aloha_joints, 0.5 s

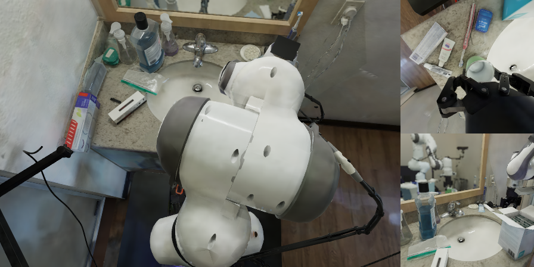R joints 9 8 -28 -141 5 148 -3, 455 -163 70, 0 0 -100, 36 93 -1, 78. Camera 43 26 909, 33 1 -94, 8 -100 1
[0.151, 0.132, -0.486, -2.456, 0.079, 2.580, -0.048, 0.88]

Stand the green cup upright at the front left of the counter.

[0.152, 0.117, -0.487, -2.465, 0.067, 2.574, -0.035, 0.73]
